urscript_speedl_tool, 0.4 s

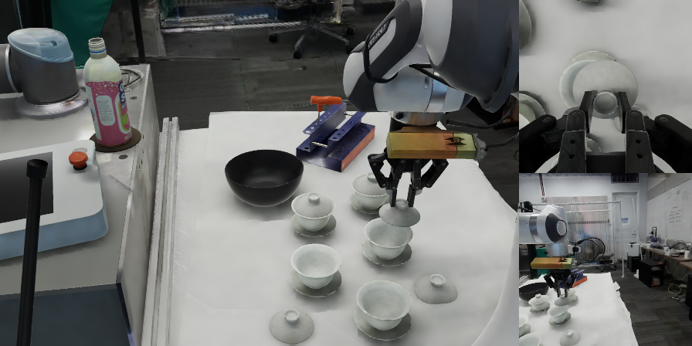R 234 610 826, -3 100 -2, 100 3 -1, 25. Camera 732, -2 55 83, 100 4 0

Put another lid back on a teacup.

speedl(in_tool([-0.019, -0.032, 0.032, 0.00, 0.00, -0.01]), a=5)
rq_move(255)
